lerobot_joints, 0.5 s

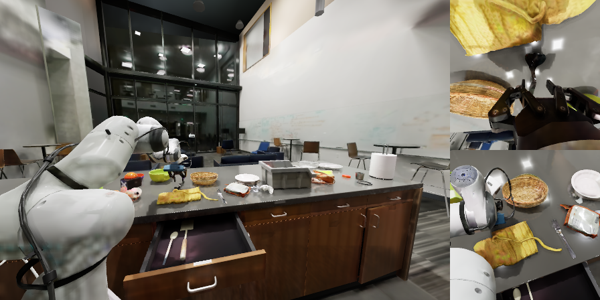R joints 30 50 0 -69 -1 137 3, 721 414 60, 26 13 -96, -46 89 0, 56. Camera -83 -387 436, 89 44 -13, 44 -90 -1
{"j1.pos": 30.0, "j2.pos": 50.3, "j3.pos": 0.1, "j4.pos": -69.5, "j5.pos": -0.8, "j6.pos": 137.2, "j7.pos": 3.5, "grip.pos": 66}

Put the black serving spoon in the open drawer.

{"j1.pos": 29.3, "j2.pos": 58.0, "j3.pos": 1.1, "j4.pos": -62.4, "j5.pos": -0.7, "j6.pos": 138.8, "j7.pos": -0.2, "grip.pos": 66}
